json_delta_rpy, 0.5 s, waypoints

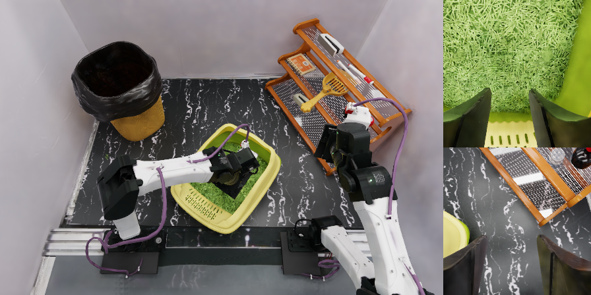R 221 -310 273, 83 -18 -53, -22 -98 0, 55. L 158 -9 99, 29 -18 -94, -60 -80 -3, 43. Camera -185 3 956, 50 1 -86, 1 -100 -1

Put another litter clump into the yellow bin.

{"right": {"position": {"x": 0.0, "y": 0.0, "z": -0.1}, "rotation": {"roll": 0.0, "pitch": 0.1, "yaw": 0.1}}, "left": {"position": {"x": -9.8, "y": 5.0, "z": -74.9}, "rotation": {"roll": 5.9, "pitch": 10.8, "yaw": -1.7}, "grip": 0.51}}
